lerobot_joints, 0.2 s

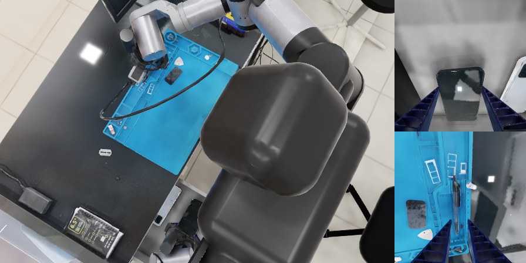R joints -69 -45 70 -75 -66 69 -130, 469 -203 55, 15 1 -99, 99 0 15, 29. L joints 3 59 -58 -104 33 37 -49, 72 249 -127, 0 -17 -99, 100 -1 0, 73. Camera 117 88 1089, 9 -15 -99, -87 -50 0
{"right_j1.pos": -68.9, "right_j2.pos": -45.0, "right_j3.pos": 70.1, "right_j4.pos": -75.5, "right_j5.pos": -65.7, "right_j6.pos": 69.3, "right_j7.pos": -130.0, "right_grip.pos": 28, "left_j1.pos": 2.7, "left_j2.pos": 59.3, "left_j3.pos": -58.4, "left_j4.pos": -103.5, "left_j5.pos": 32.7, "left_j6.pos": 36.8, "left_j7.pos": -49.2, "left_grip.pos": 70}

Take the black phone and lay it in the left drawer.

{"right_j1.pos": -68.9, "right_j2.pos": -44.6, "right_j3.pos": 70.3, "right_j4.pos": -74.7, "right_j5.pos": -65.5, "right_j6.pos": 69.3, "right_j7.pos": -130.3, "right_grip.pos": 27, "left_j1.pos": 2.4, "left_j2.pos": 58.7, "left_j3.pos": -58.7, "left_j4.pos": -102.5, "left_j5.pos": 33.1, "left_j6.pos": 36.3, "left_j7.pos": -48.8, "left_grip.pos": 31}
